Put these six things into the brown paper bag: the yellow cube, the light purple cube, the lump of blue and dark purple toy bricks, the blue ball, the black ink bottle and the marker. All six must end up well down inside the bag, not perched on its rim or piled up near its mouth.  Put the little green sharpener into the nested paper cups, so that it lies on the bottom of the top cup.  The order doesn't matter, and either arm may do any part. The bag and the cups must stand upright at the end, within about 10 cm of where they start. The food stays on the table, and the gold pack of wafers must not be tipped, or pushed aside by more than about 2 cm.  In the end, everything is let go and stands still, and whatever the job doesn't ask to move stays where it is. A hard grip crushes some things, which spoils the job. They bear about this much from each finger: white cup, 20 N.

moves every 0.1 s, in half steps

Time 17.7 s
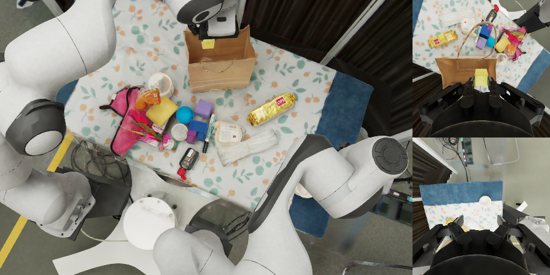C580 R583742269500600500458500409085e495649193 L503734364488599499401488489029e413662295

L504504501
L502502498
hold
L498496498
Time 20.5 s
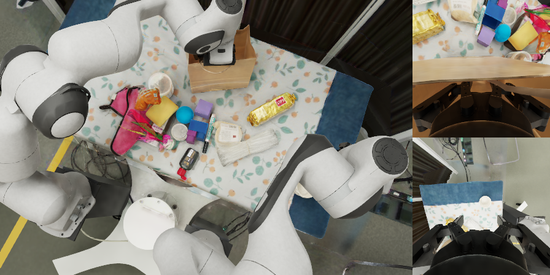C580 R583742269500600500458500409085e495649193 L504778364486599497401486492045e419672304

L497506495503494497500
L497504495503494497500
L495504495
L493500494
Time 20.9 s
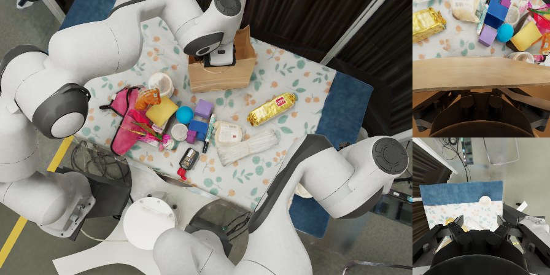C580 R583742269500600500458500409085e495649193 L504780364488599498401488490045e419672304

L493496496
L494492499
L496492499
L498494500
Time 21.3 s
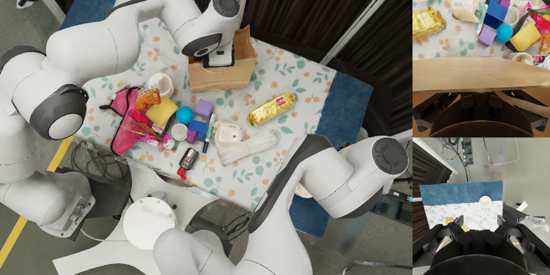C580 R583742269500600500458500409085e495649193 L503779364488599499401488489045e419671303

L500500500
L502504498
L504504499
L504504499
L504504499
L504504499
L504492499
L504482499
L504450499
L504420499
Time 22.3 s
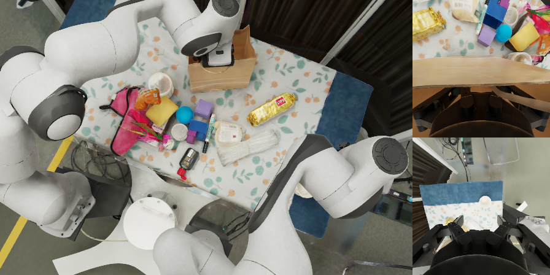C580 R583742269500600500458500409085e495649193 L503777364488599499401488489045e418669302

L502374498
L500338498
L501314496
L501304494
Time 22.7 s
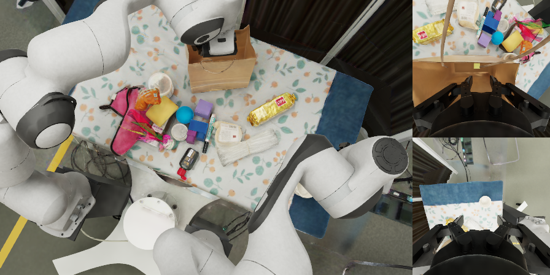C580 R583742269500600500458500409085e495649193 L503756364488599500402488487045e415665297

L510314473496508499500
L518330455496512499500
L525370421494516499537
L531402394494518499537
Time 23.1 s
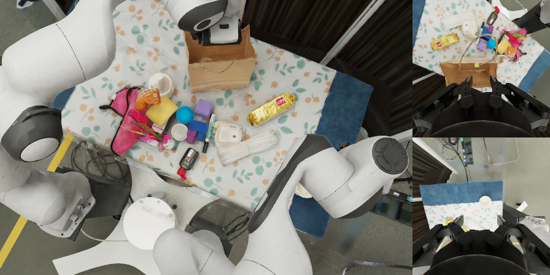C580 R583742269500600500458500409085e495649193 L505731358489599501401489491051e413660291

L522456368494520501537
L511496351496522501525
L488548346498524502512
L468584350498524500500
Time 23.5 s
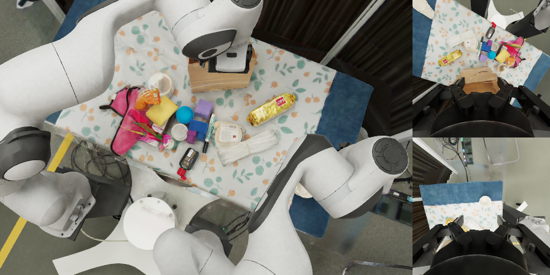C580 R583742269500600500458500409085e495649193 L510728340489599500401489500082e411657284

L451616367500526500500
L437632382500526500500
L433644402500526498500
L434650414500526498500
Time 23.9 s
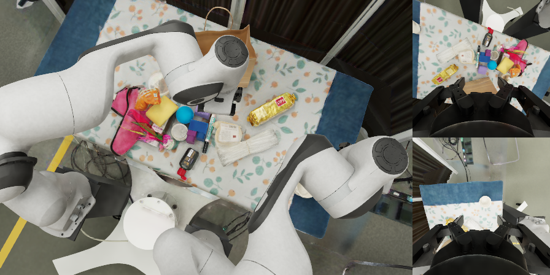C580 R583742269500600500458500409085e495649193 L505748322490599501401489511082e406652274

L439652432500524498500
L443652443498522498500
L453640459498518498500
L463630474500514498500
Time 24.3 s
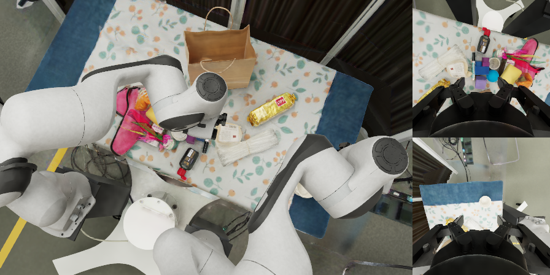C580 R583742269500600500458500409085e495649193 L496774311491600501403491521082e405652273

L478610487502512498500
L491596496500508500500
L502572502
L507552506
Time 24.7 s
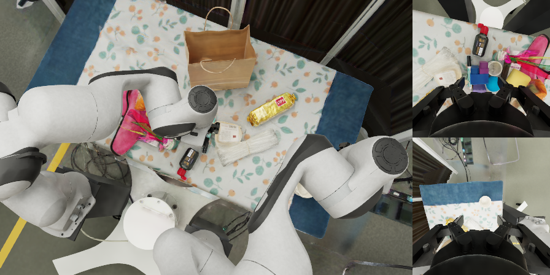C580 R583742269500600500458500409085e495649193 L492786309492600501403492524082e408653277

L511530506
L511514504
L513506505
L513502507
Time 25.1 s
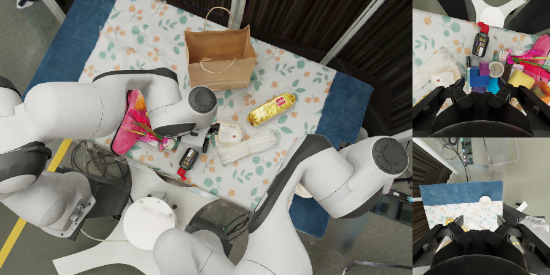C580 R583742269500600500458500409085e495649193 L492790309492600500403492524082e410654279

L513502507
L510502508
L511502506
L511502504
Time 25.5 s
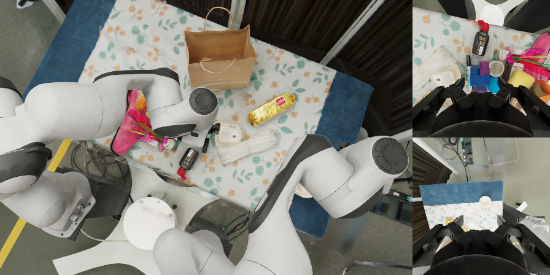C580 R583742269500600500458500409085e495649193 L492790310491600502403491525082e410654279

L508502502
L506504501
hold
hold
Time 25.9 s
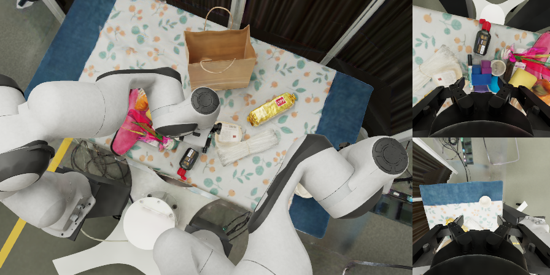C580 R583742269500600500458500409085e495649193 L494790310492600502403492525082e411655280

hold
L496498499
L496496499
L496496499
L496496499
L496496499
L496496499
L498504500
L500512500
L500530500502498500500
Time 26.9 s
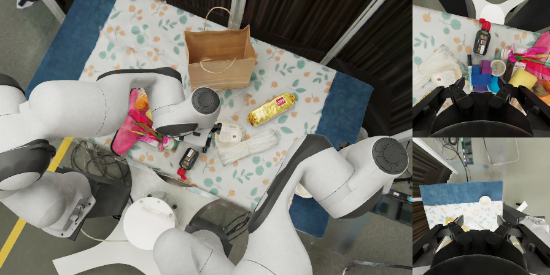C580 R583742269500600500458500409085e495649193 L494791310491600502403491525082e411655280

L500550498500496500500
L501560496
L501564496
L501556496
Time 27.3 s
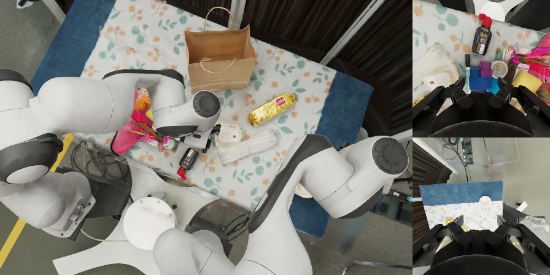C580 R583742269500600500458500409085e495649193 L493797310490599502403489523082e414657283

L501544496
L503528497
L505514497
L506508499
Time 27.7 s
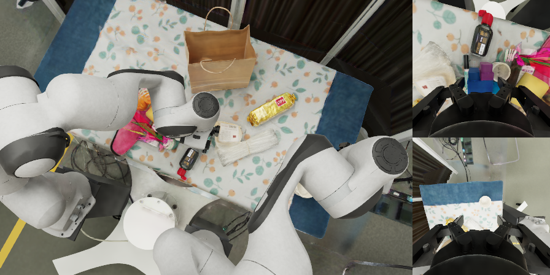C580 R583742269500600500458500409085e495649193 L492801310489599501403489523082e415659285

L506506499
L506506499
L506506499
L504506499
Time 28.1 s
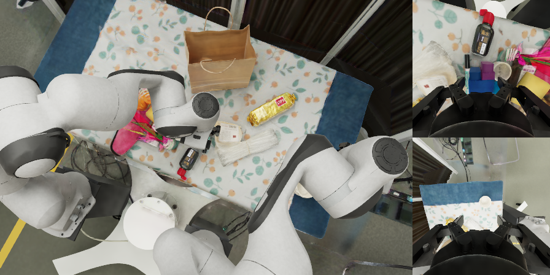C580 R583742269500600500458500409085e495649193 L493801310491600502403490523082e416659285

L500506498
L498506498
L497504497
L496502499
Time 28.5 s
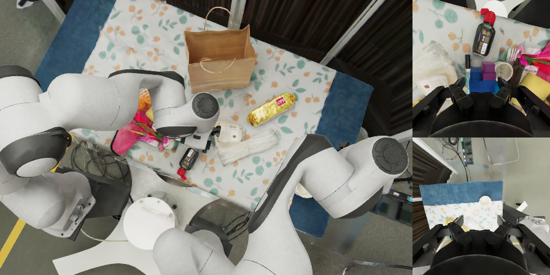C580 R583742269500600500458500409085e495649193 L493802310491600501403491523082e416659286

hold
hold
hold
hold
L500498500502500500460
